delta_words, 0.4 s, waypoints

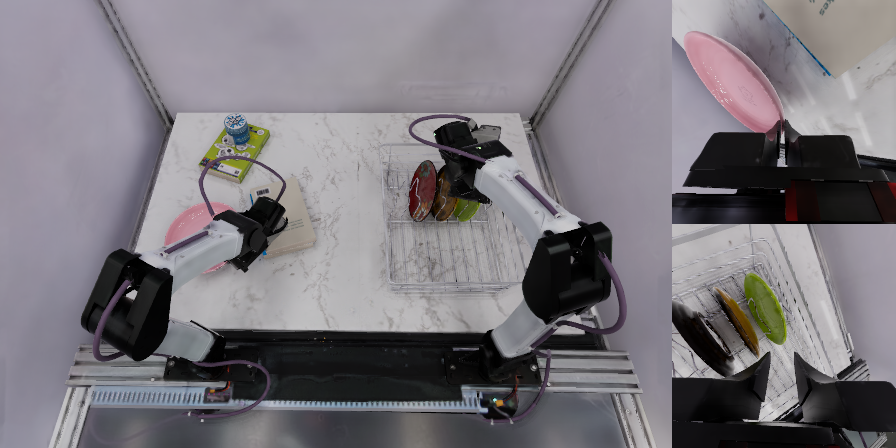R 309 764 523, 49 74 45, 85 -28 -45, 34. L -266 861 412, -35 86 36, 67 50 -55, 5. Camera 928, -1 86 51, 100 2 0

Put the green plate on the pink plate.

R right 0 tipaway 0 open 1 L left 15 up 1 near 12 tipnear 2 cw 1 tipleft 4 close 5
